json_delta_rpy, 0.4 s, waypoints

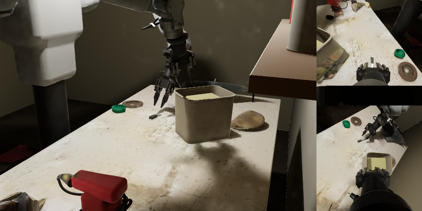R 554 63 218, 9 36 -93, 69 65 32, 42. L 374 244 58, -17 -47 -86, -94 33 0, 41. Camera 872 -959 505, -36 87 -33, 92 38 0

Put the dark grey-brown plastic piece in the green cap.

{"right": {"position": {"x": 0.2, "y": -0.2, "z": 0.0}, "rotation": {"roll": 0.0, "pitch": 0.0, "yaw": 0.1}}, "left": {"position": {"x": -9.0, "y": -20.6, "z": -39.8}, "rotation": {"roll": 0.0, "pitch": -0.2, "yaw": -1.6}, "grip": 0.47}}
